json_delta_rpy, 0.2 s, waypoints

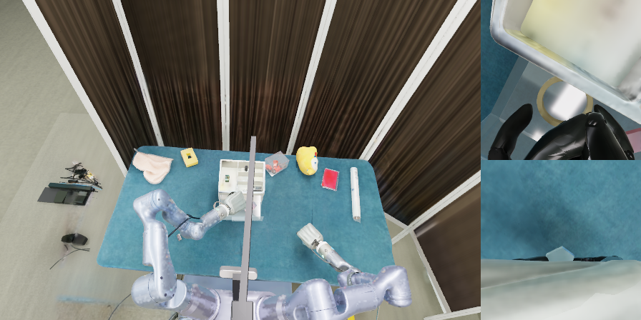R 338 -289 60, -2 -1 -100, 73 68 -2, 22, tips -5 98 109, -20 120 135, -23 80 86, -37 79 75, -49 78 59. L 437 66 154, 8 10 -99, 56 -83 -4, 62, tips 28 86 121, 44 137 136, 40 80 83, 47 80 63, 64 78 56. Camera -137 0 1352, 57 4 -82, 9 -100 2

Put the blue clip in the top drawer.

{"right": {"position": {"x": 22.7, "y": 17.7, "z": 54.0}, "rotation": {"roll": -1.1, "pitch": -2.4, "yaw": 8.8}, "grip": 0.06, "little": {"little_x": 0.0, "little_y": 0.0, "little_z": 0.1}}, "left": {"position": {"x": -6.1, "y": 2.1, "z": 27.4}, "rotation": {"roll": -0.1, "pitch": -0.3, "yaw": 0.2}, "grip": 0.68, "thumb": {"thumb_x": 0.0, "thumb_y": 0.1, "thumb_z": -0.1}, "index": {"index_x": 0.0, "index_y": -0.4, "index_z": 0.0}}}
